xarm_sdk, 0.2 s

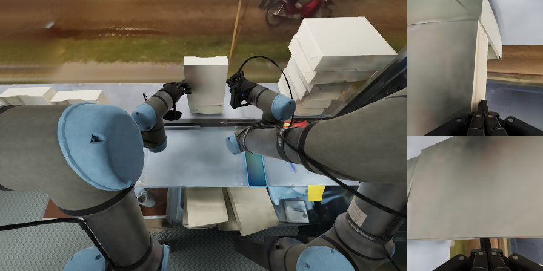R 675 -107 192, 79 51 -34, 39 1 92, 0. L 669 85 192, 87 -34 -36, 31 94 -14, 0. Camera 89 -3 737, 49 1 -87, 0 -100 -1
right.set_servo_cartesian([675.4, -106.9, 191.7, 110.2, -10.9, 118.8])
right.set_gripper_position(2)
left.set_servo_cartesian([668.8, 84.5, 191.8, -158.4, 67.5, -177.9])
left.set_gripper_position(0)

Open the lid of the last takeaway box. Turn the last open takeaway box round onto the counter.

right.set_servo_cartesian([666.2, -101.2, 194.3, 107.1, -9.3, 120.3])
right.set_gripper_position(4)
left.set_servo_cartesian([659.7, 80.6, 191.3, -158.0, 70.8, -178.1])
